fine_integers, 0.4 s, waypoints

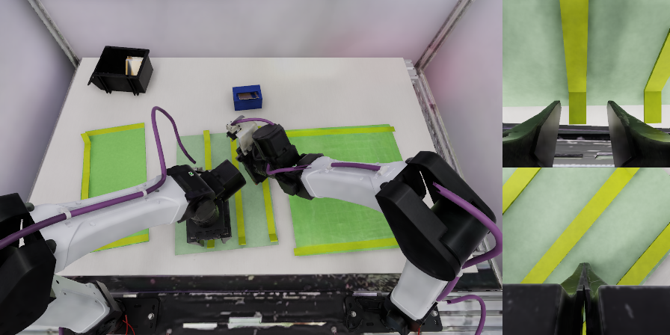R 354 10 23, 52 53 -66, 72 -70 1, 0. L 162 93 29, 7 -1 -100, 11 -99 2, 45. Camera 3 8 709, 45 -1 -89, -1 -100 1
35410,1010,2335,-24015,-10195,-10854,0,16215,9289,2878,31177,1743,1044,4526

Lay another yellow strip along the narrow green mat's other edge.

34258,-41,584,-24606,-10430,-9875,0,15727,9739,2597,31542,1629,790,4624
